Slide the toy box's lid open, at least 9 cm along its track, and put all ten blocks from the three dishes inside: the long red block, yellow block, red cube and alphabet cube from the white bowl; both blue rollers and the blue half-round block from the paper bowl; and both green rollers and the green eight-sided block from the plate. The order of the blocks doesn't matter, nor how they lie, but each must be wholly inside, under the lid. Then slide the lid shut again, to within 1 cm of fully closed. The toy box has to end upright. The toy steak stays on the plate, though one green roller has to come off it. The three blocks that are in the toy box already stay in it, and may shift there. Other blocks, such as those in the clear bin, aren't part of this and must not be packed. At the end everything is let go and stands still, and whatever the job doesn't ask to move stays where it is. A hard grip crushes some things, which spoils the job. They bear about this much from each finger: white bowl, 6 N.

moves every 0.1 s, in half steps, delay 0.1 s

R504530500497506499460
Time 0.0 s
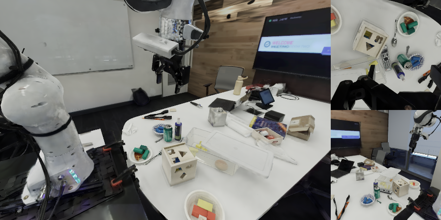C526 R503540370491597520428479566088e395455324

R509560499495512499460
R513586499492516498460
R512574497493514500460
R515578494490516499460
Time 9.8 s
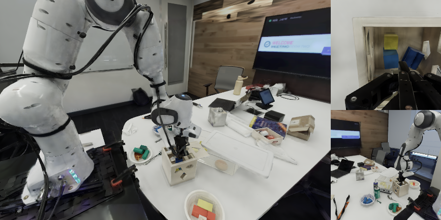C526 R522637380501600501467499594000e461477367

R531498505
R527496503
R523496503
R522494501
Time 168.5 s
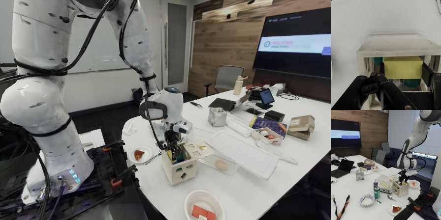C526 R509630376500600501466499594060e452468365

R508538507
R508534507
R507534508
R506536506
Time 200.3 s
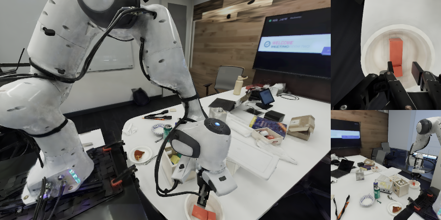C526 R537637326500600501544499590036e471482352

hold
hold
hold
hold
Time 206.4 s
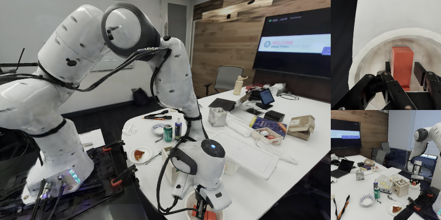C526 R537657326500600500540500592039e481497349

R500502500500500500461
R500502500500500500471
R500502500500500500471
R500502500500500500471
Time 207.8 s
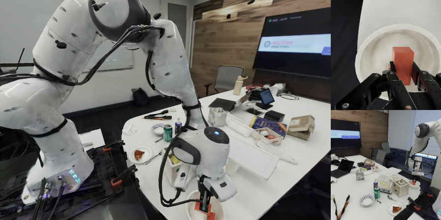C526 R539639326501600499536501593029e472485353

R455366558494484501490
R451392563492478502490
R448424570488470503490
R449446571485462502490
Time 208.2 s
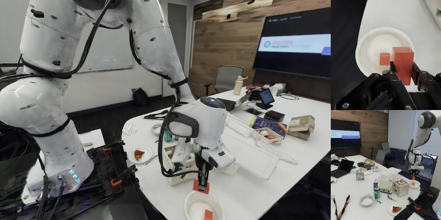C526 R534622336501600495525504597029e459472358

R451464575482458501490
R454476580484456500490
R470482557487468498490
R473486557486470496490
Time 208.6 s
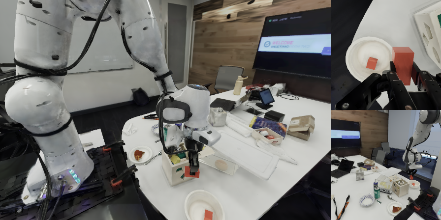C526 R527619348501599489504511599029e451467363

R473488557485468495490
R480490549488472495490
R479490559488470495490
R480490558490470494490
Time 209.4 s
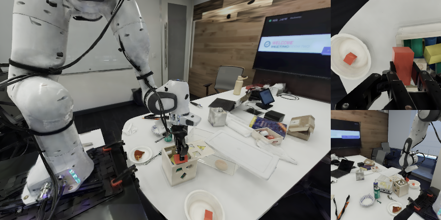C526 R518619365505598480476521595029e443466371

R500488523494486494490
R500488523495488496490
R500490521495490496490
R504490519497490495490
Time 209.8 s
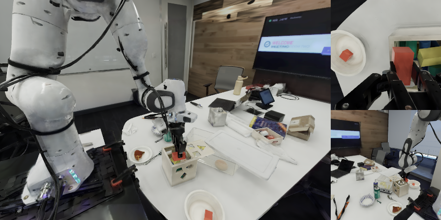C526 R517619368507597478470523592029e442466373

R504490519497490495490
R505490516497492495490
R505490516497492495490
R508490509497496495490
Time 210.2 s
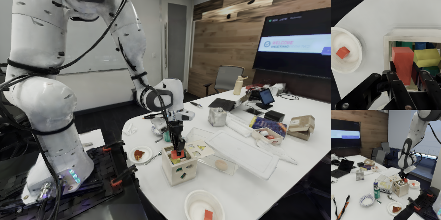C526 R515619371508597477466524591029e440466374

R510490506497498495490
R513488502
R513490499
R513490499
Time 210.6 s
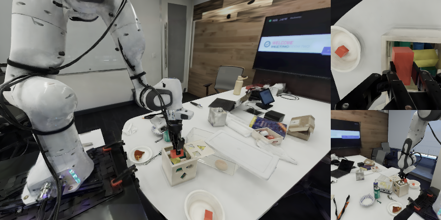C526 R515619372508597477465525590029e440466375

R512490500
R510492501
R509494504
R506496503
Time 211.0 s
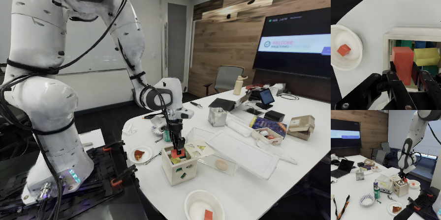C526 R516618371510597476465526590029e439466375

R505498501
R503498501
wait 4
R501530502
R499558503
R501564502
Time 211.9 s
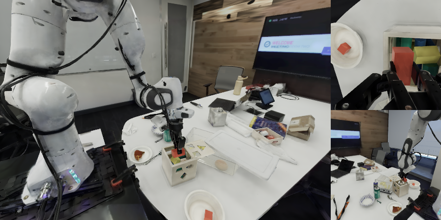C526 R517619372511597477465526590029e440466376

R498580497
R499582494
R500576493
R500568493
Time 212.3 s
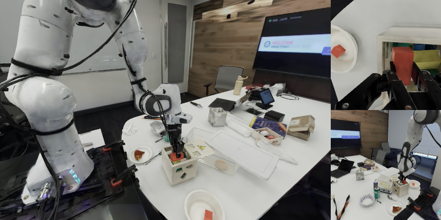C526 R515627372511597476465526590029e444471379

R500560493
R501546495
R501540497
R499538498
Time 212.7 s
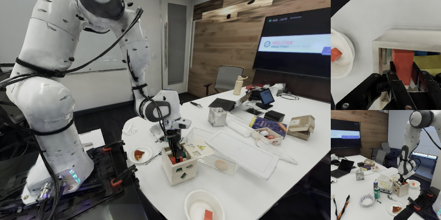C526 R515632371511596476465527590029e448474382

R499538498
R498540497
R497540495
R497542495
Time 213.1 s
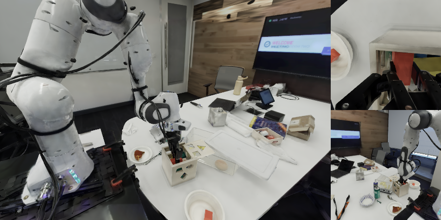C526 R515635372511596476465527590029e449476383

R497536495
R498530497
R500526496
R501522497
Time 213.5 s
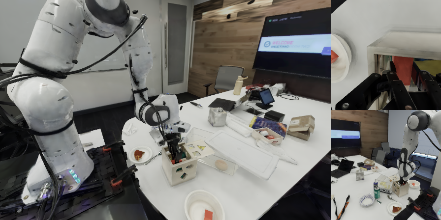C526 R514636371511596475465527590029e451478384

R499522498
R499520498
R501520497
R501514497
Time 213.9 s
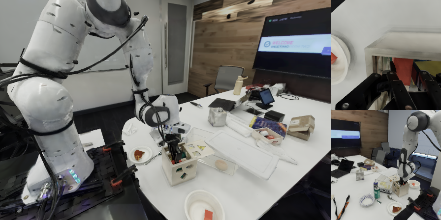C526 R514638371511597476466526590029e451479384

R502508496
hold
hold
R499496503
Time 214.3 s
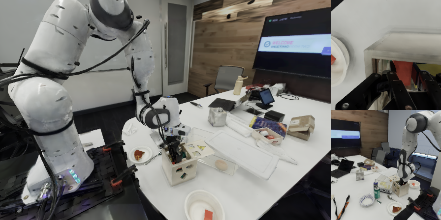C526 R515640371510596476465526590029e453480385

R498496501
R497496502
R497496502
R497496502
R497496502
R497496502
R497496502
R497496502
R498496501
R497496499
R497496499
R496496500
R495498499
R496498498
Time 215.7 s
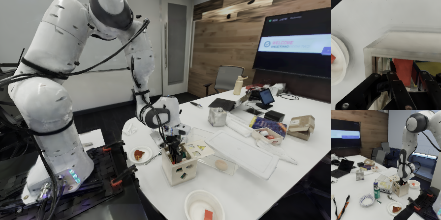C526 R515639371511597476465526590029e453480385

hold
hold
hold
hold
R500500500500498500514
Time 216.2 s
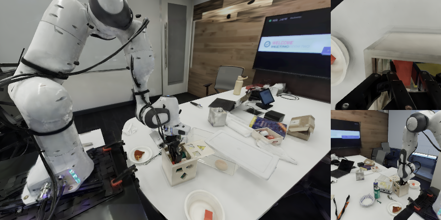C526 R514639371510597476466526590029e452479384

R500500500500498500507
R500500500500498500507
hold
hold
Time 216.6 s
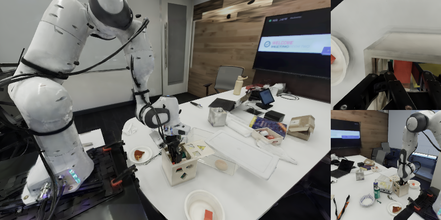C526 R514639371510597476465526590036e452479384

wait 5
R500456500
R497410499
R498376492
R494358490
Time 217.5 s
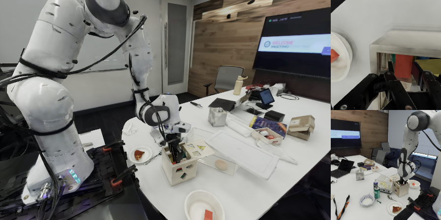C526 R516632370512596475465527589036e448475382

R502384471505488509500
R513416451509476511500
R528452428510466513500
R544476412510462513500
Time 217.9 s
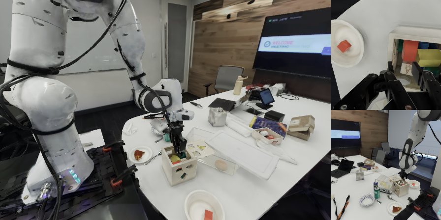C526 R518617366512597480456523586036e441465371

R541490423509468511500
R549496430509468511500
R556500437510466510500
R554502450508470509500
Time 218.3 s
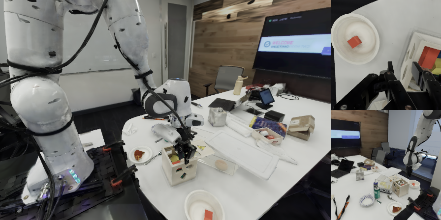C526 R523616354509599486440517578036e445463360

R556510442508468509500
R558518436509466511500
R550522448509470511500
R554536441506474510500
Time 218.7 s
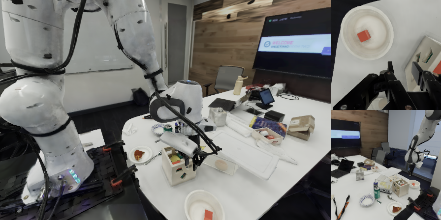C526 R529615344508599492426512567036e450464353

R555548440506476510500
R556554444506478510500
R557566443506478510500
R558576441506480510500
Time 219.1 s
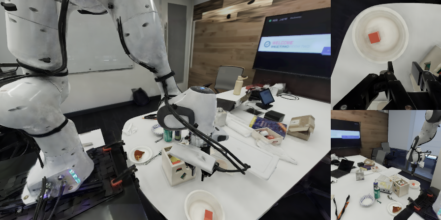C526 R535619335506600495418508557036e456468348

R556580444506482510500
R546570459505486509500
R542566469507488508500
R538560478506490506500
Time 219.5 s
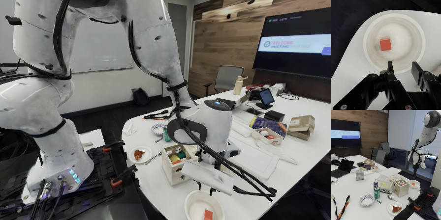C526 R540626327503600496413505549036e464474344

R535554480506492506500
R531550482506494506500
R528546484506496506500
R525542488505498504500
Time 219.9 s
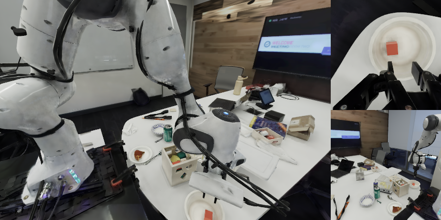C526 R543631323502600497411503545036e468478341

R522538490505498504500
R520538491506498503500
R518536492506498503500
R518536492506498503500
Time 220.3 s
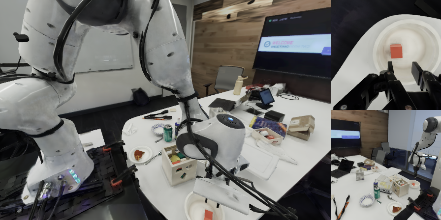C526 R545633322502600498410503543036e470481340

R516532495505500504500
R513528499505502504500
R511526503505502504500
R509522504505502504500
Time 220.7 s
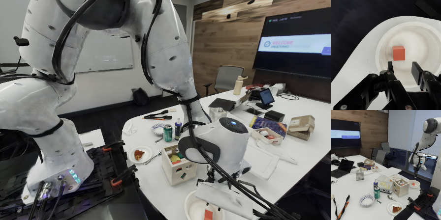C526 R546634320501600498409502542036e471482338

R509522504505502504500
R509522504505502504500
R508520502
R507516500
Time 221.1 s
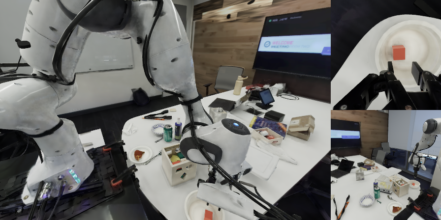C526 R546636321500600499409500542036e472483338

R504510500
hold
hold
R498494501
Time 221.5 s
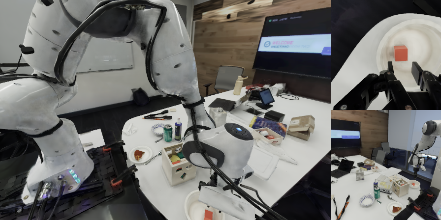C526 R547638321499600500409499542036e474485337

R497494502
R496494500
R496494500
R496494500
R496494500
R496494500
R496494500
R496494500
R496496500
R496498500
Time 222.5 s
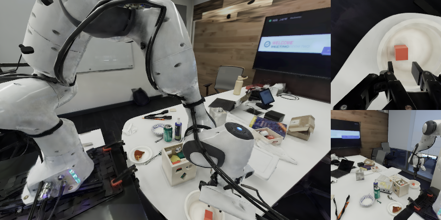C526 R547637321499600500409499542036e473485337

R496500500
hold
hold
hold
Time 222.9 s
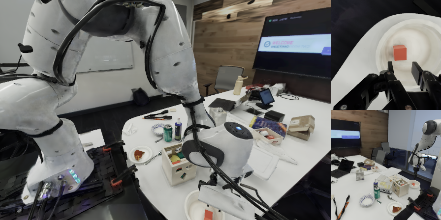C526 R546637321499600500409499542036e473485337

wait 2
R499528505499490498507
R494554510499480498507
R497558511499480498505
R500572507499484498500
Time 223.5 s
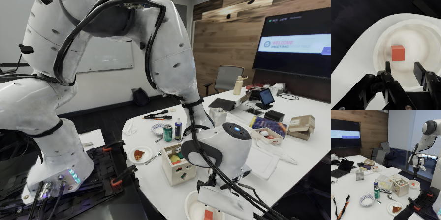C526 R545640322499600500407498537043e474486337

R504574502498488497500
R510568497498492497500
R513560495500496496500
R518554494
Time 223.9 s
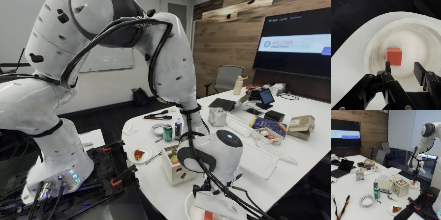C526 R543647323498600500405498532043e477490337

R519548493
R519544493
R519540496
R519540496
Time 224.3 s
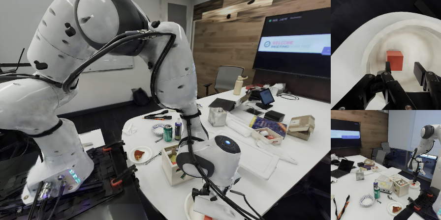C526 R542651323498600500405498532043e479493336

R517540497
R517540497
R519536496
R519530496
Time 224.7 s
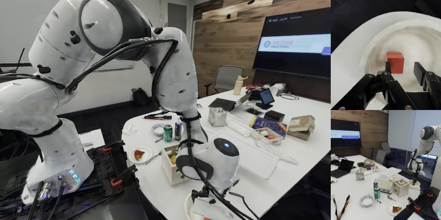C526 R542653323498600500405498532043e480494336

R519524496
R517522497
R517522497
R517522497
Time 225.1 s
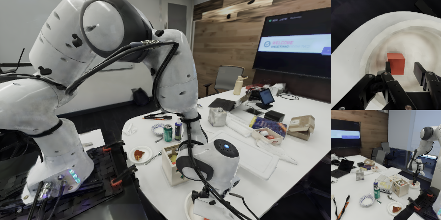C526 R543654323499600500405499532043e480495336

R512522497
R506522499
R498518501
R493516504
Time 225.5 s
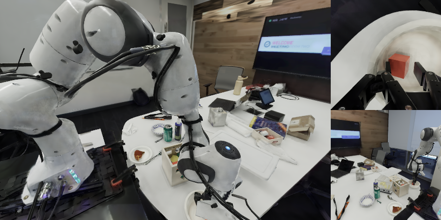C526 R545656323500600500405500532043e481497335

R498504501
R506490499
R510482497
R505482497
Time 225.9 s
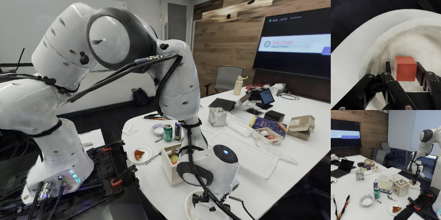C526 R545659323500600500405500531043e482499335

R501484497
R495486499
R492488498
R490492499
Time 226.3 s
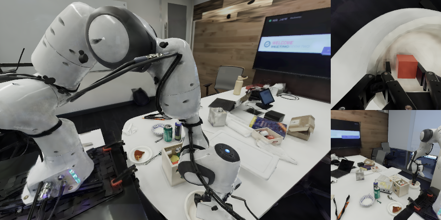C526 R546657323501600500405501531043e482499335

R487494498
R488498500
R493498500
R496500500
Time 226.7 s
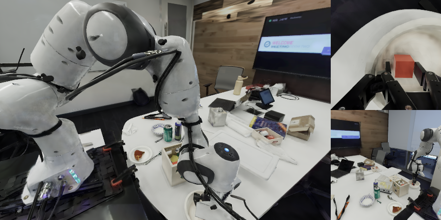C526 R545657323500600500405500532043e481498335

hold
hold
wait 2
R502500499498498501460
R502500499498498501460
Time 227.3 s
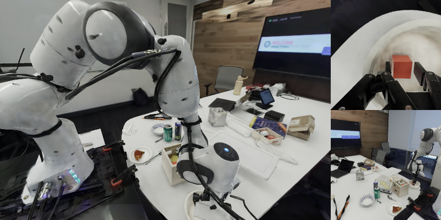C526 R544657323500600500405500532039e481498335

R503500501498500501461
R504500502500500500471
R504502502500500500471
R504502500500500500471
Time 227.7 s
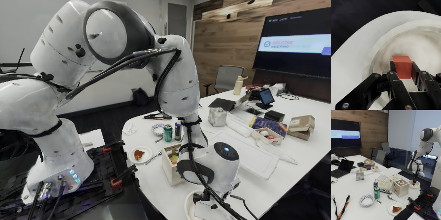C526 R544656323500600500405500532029e481498335

R504502500
hold
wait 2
R499456503
R498410504500504500490
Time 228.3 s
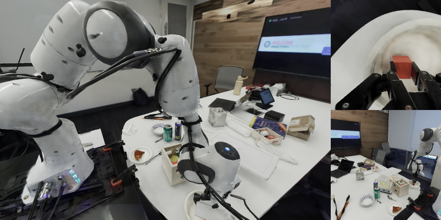C526 R545656323500600500405500532029e480495336

R491366512501508502490
R481336523504510502490
R460332542505514504490
R445338557505516504490
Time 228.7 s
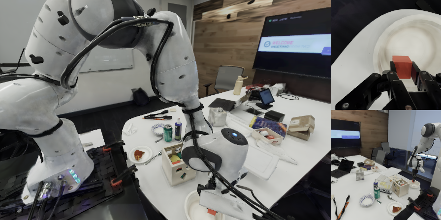C526 R547638325499600501407499536029e473485338

R431370572507524508490
R424396581508532509490
R423430586508538509490
R426454584508542509490
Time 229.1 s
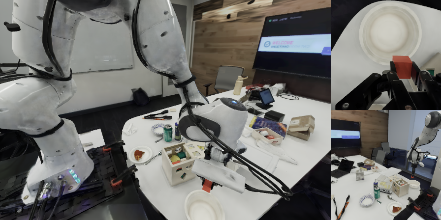C526 R539620336494600504413493548029e462473342

R436470572509536508490
R438482573509534508490
R441488574508534507490
R440492579508536507490
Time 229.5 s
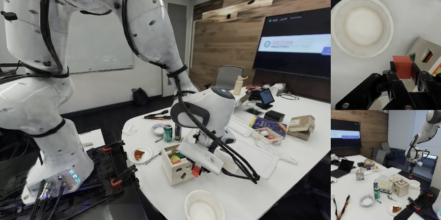C526 R531617347490599508423487563029e456468346

R439494586508536507490
R439494591510536506490
R440492592510534506490
R457492565508526502490
